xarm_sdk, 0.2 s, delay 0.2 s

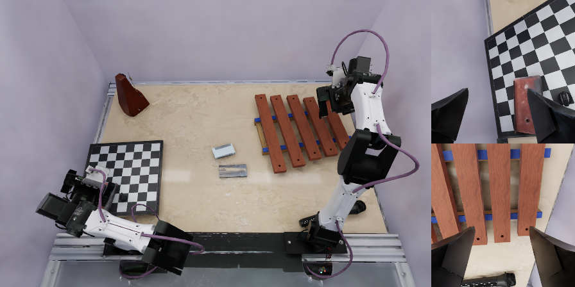R 430 -410 171, 44 0 -90, 12 -99 6, 82. L 177 442 155, 92 10 -39, -13 -83 -54, 86. Camera -159 -1 963, 51 2 -86, 0 -100 -3
right.set_servo_cartesian([429.9, -410.5, 171.2, 176.3, -26.0, 8.5])
right.set_gripper_position(801)
left.set_servo_cartesian([176.9, 441.6, 155.2, -125.9, -48.7, -55.1])
left.set_gripper_position(840)

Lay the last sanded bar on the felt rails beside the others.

right.set_servo_cartesian([417.5, -408.9, 173.6, 177.5, -23.7, 9.5])
right.set_gripper_position(850)
left.set_servo_cartesian([176.9, 441.5, 155.1, -126.0, -48.7, -55.0])
left.set_gripper_position(850)
